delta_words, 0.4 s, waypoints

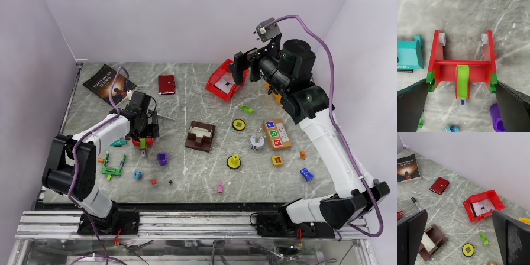R 147 534 575, -50 15 85, 85 -12 52, 91. L -195 892 524, -7 87 48, 99 1 12, 91. Camera 953, 3 85 52, 100 -3 0

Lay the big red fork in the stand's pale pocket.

R right 0 L down 15 away 8 tipaway 1
